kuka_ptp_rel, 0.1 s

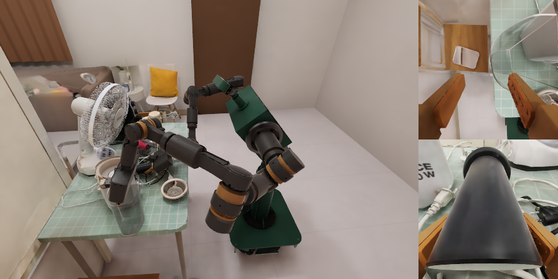R joints 33 114 131 66 31 -62 -52, 728 70 49, 86 13 -49, 14 -99 0, 56. L joints -82 49 28 -87 -109 78 -37, 724 438 248, 35 -2 -94, -6 -100 0, 37. Base. Head 8 52. Camera 458 930 808, -7 -82 -56, -100 8 0

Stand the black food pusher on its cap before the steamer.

R: PTP_REL {A1 1.78, A2 -0.32, A3 1.02, A4 1.67, A5 0.89, A6 -0.69, A7 -0.33}
R: GRIP(40.4)
L: GRIP(35.7)
